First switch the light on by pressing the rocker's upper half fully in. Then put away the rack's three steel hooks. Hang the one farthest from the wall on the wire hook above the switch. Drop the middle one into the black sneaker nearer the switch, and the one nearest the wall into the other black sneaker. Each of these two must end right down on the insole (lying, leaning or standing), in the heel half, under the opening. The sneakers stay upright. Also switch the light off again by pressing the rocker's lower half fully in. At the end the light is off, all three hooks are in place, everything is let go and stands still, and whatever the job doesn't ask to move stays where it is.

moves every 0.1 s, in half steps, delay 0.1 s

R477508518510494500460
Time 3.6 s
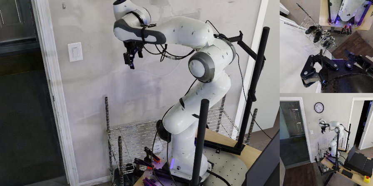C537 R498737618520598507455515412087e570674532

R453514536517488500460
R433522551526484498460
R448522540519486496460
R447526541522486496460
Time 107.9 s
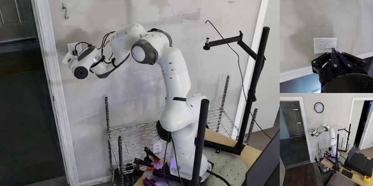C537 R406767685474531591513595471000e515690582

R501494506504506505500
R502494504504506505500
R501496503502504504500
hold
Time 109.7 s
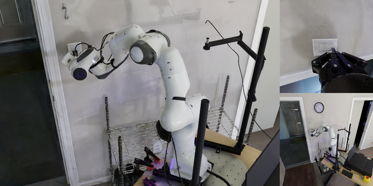C537 R406769689476529593510596473000e513692585

R501510520
R501508520
R501508520
R500508522
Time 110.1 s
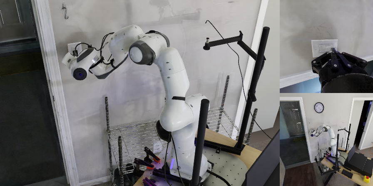C537 R406770691476529593510596473000e512694586

R499506519
R497506518
R496504519
R497504518
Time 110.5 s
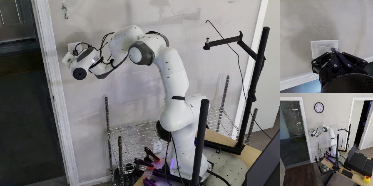C537 R405770693477528593509596473000e512695587

R496504519
R496504519
R497504518
R500500500500500500500
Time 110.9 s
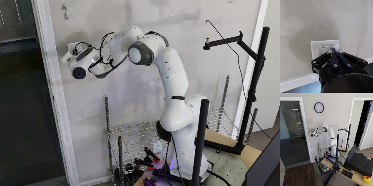C537 R405770694477528593508596473000e511696588

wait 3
R506496480
R512490462
R514482444500500500540
R521472432501500498540
R524462427499500497540
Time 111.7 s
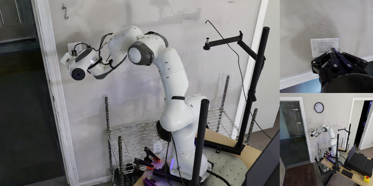C537 R403770691476527593508596474006e511695587

R528454425499502497540
R531454427498504499540
R531454427497504498540
R531458427498504496540
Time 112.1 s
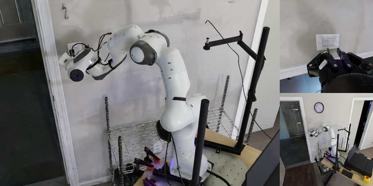C537 R402763681475526593507597475045e513690581

R533458428496504495540
R533472445497504493533
R533482462497504493524
R535494478497502493515
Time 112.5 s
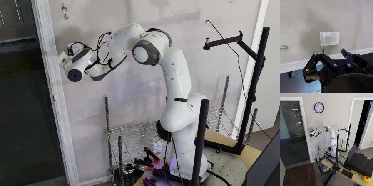C537 R402758674475526593505597475076e515687577

R534500487497502493507
R531502487497502493500
R530500489497502493500
R527496492497502493500
